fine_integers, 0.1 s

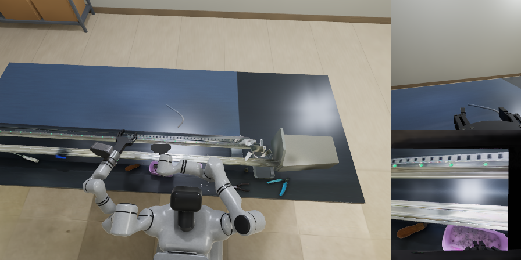R 313 172 87, 26 19 -95, 10 -98 -17, 5. L 427 337 269, 93 -23 -27, -24 -97 2, 66. Camera -95 -34 1325, 47 2 -88, 5 -100 0
31254,17248,8723,-29273,-1183,-4037,462,42698,33750,26882,23710,-2723,17902,6560

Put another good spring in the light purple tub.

31571,17622,7357,-29256,-1194,-4043,134,42698,33750,26882,23710,-2723,17902,6560
